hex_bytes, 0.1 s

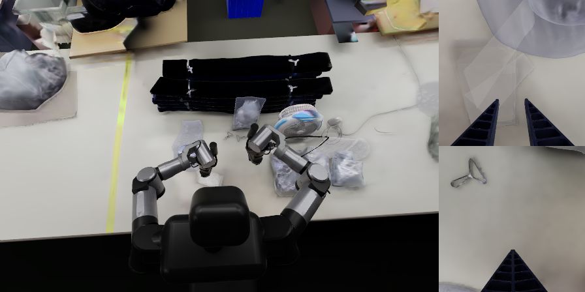R 159 1179 386, -1 100 1, 36 1 -93, 0. L -67 1248 342, 0 100 0, 32 0 95, 35. Camera 1292, -1 93 37, 100 1 0

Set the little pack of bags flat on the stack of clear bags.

6F174E8438627848E4FFF87C81671B7FB8047CE41A
